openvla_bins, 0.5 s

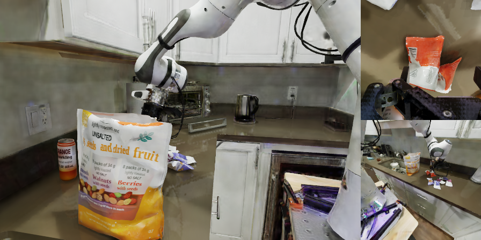R -144 102 796, -26 96 -3, 63 15 -76, 88. Camera 366, 1 -98 -21

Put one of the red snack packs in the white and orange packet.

127 132 131 128 129 128 255
